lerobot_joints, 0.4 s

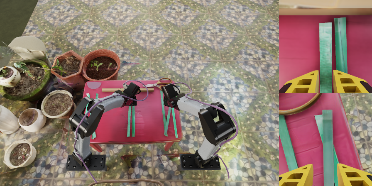R joints 27 102 55 -20 17 38, 356 -183 36, 46 -10 -88, -24 -97 -2, 25. L joints -36 115 70 -23 -11 -34, 368 78 19, 40 -6 -91, -2 -100 6, 13. Camera -92 9 995, 47 1 -88, -1 -100 -1
{"right_j1.pos": 27.2, "right_j2.pos": 102.4, "right_j3.pos": 54.9, "right_j4.pos": -20.0, "right_j5.pos": 17.3, "right_j6.pos": 37.7, "right_grip.pos": 27, "left_j1.pos": -36.2, "left_j2.pos": 115.2, "left_j3.pos": 70.0, "left_j4.pos": -23.2, "left_j5.pos": -11.1, "left_j6.pos": -34.0, "left_grip.pos": 14}

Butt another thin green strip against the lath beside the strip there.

{"right_j1.pos": 27.0, "right_j2.pos": 103.0, "right_j3.pos": 54.9, "right_j4.pos": -20.0, "right_j5.pos": 17.0, "right_j6.pos": 37.5, "right_grip.pos": 27, "left_j1.pos": -36.3, "left_j2.pos": 114.8, "left_j3.pos": 70.1, "left_j4.pos": -23.1, "left_j5.pos": -11.6, "left_j6.pos": -34.5, "left_grip.pos": 0}
